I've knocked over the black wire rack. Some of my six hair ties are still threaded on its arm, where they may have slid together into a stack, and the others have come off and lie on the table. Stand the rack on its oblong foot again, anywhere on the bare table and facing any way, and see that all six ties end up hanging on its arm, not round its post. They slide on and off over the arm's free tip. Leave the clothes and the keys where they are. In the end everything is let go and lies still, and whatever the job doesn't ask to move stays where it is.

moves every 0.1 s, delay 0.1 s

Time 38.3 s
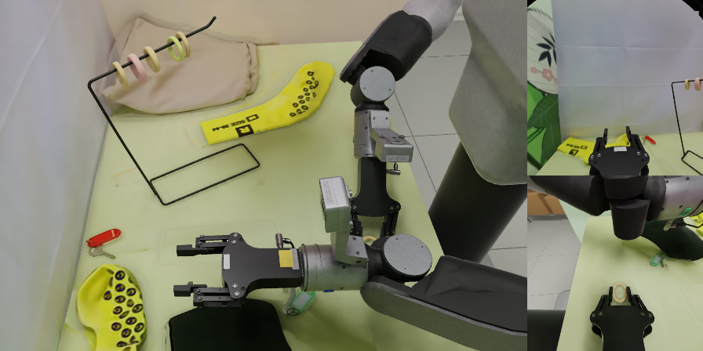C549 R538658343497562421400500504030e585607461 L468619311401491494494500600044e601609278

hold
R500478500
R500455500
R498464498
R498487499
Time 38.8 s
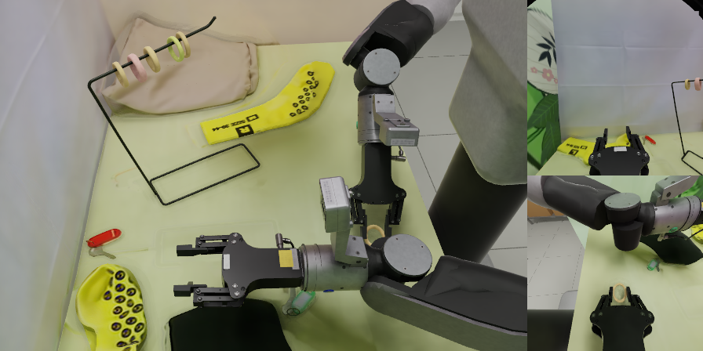C549 R538647342497561421400500504030e585606462 L468619311401491494494500600044e601609278

hold
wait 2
R487487513494503504500
R474475525487506507500
R469474534486508509500
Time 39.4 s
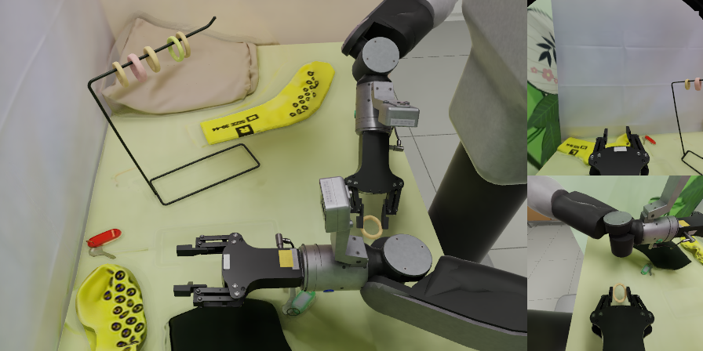C549 R531639348488550414401493510030e588601468 L468619311401491494494500600044e601609278

R471474534486508509500
R473472534486507509500
R472472535487508509500
R472472535487508508500
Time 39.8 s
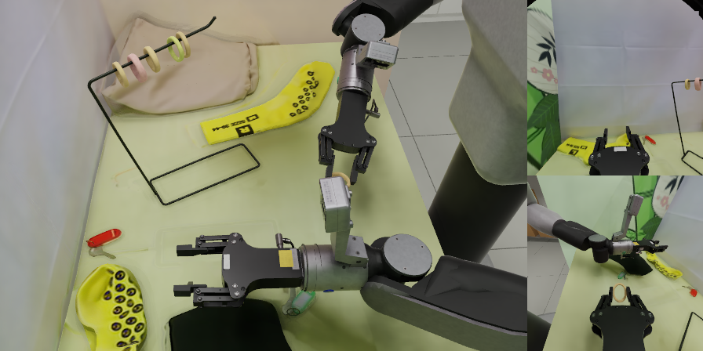C549 R521626360475529408404483521030e594593475 L468619311401491494494500600044e601609278

R473471534487508508500
R472470535487509509500
R472468534486509509500
R472468534486509509500
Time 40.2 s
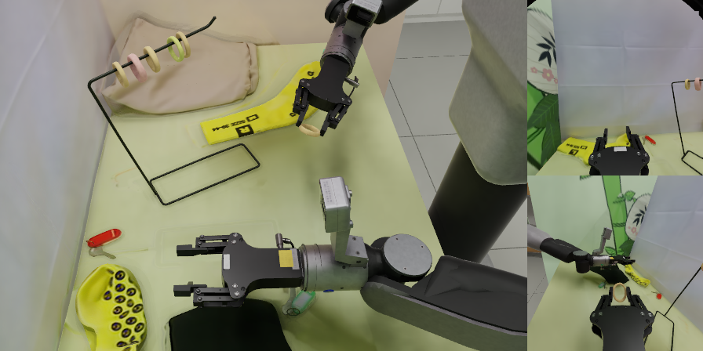C549 R510611373462505408410476536030e598588478 L468619311401491494494500600044e601609278

R472467535486509509500
R472466535486509509500
R471465534487509509500
R470464535486509509500
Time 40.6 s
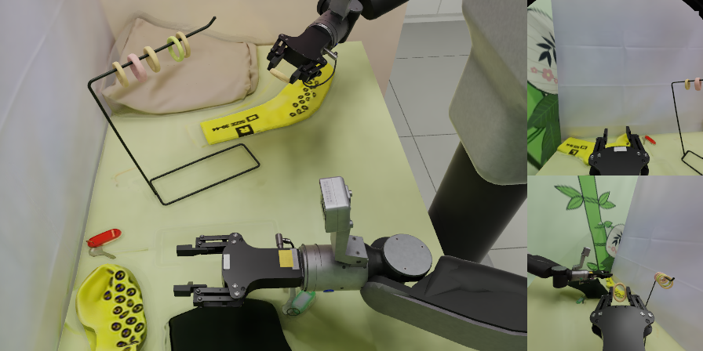C549 R498596387452480415419474552030e600590476 L468619311401491494494500600044e601609278

R470463535485509509500e496516487
R470464535486509509500e494518486
R469463536486510509500
R481479521492506505500
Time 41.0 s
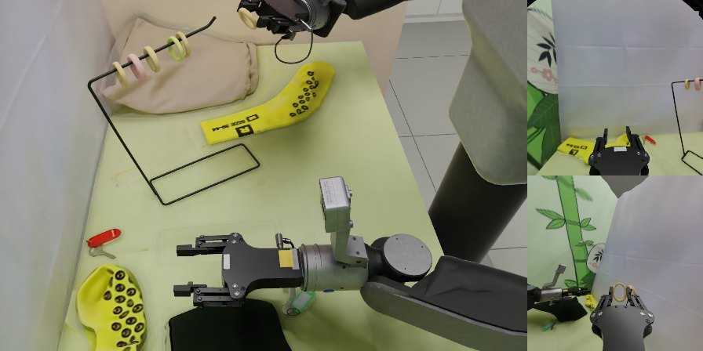C549 R486580403446455429430477568030e598595472 L468619311401491494494500600044e601609278

R494494506498502502500
hold
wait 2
R490505493
R482510485
